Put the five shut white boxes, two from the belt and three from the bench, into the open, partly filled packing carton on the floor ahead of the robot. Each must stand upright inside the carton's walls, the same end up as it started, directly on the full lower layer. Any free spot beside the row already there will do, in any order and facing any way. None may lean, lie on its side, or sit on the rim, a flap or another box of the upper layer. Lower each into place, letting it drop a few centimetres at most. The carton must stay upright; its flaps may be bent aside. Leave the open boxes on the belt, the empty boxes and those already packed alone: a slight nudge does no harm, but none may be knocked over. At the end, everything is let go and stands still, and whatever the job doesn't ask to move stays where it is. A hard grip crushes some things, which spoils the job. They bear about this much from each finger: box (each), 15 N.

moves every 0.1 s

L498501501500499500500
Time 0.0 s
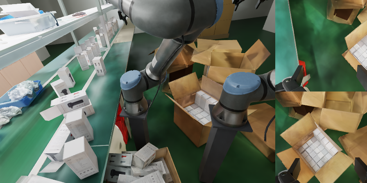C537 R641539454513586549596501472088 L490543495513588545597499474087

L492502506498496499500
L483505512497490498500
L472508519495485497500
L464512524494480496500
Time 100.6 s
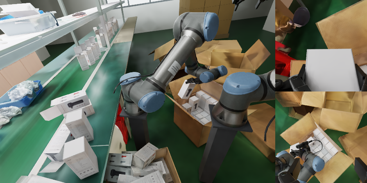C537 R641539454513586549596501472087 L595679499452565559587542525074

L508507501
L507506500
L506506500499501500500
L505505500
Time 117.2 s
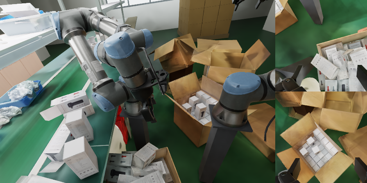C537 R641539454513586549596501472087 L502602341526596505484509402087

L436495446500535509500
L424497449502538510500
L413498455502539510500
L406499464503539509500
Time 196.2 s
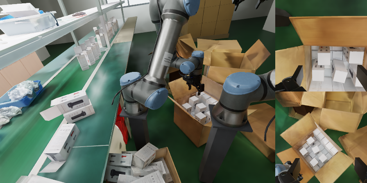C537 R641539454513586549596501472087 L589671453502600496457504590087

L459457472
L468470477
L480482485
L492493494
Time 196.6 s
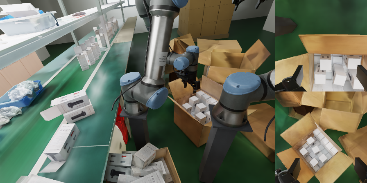C537 R641539454513586549596501472087 L578660446502600496457504590087

L498498499
hold
hold
hold
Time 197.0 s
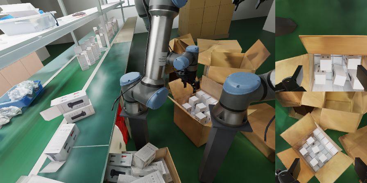C537 R641539454513586549596501472087 L578660446502600496457504590087

hold
hold
hold
hold
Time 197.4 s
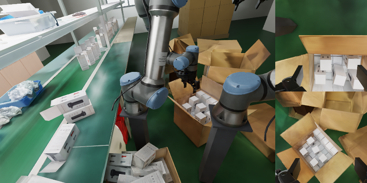C537 R641539454513586549596501472087 L578660446502600496457504590087

hold
hold
hold
hold
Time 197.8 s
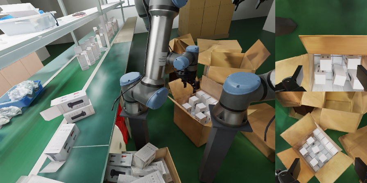C537 R641539454513586549596501472087 L578660446502600496457504590087

done
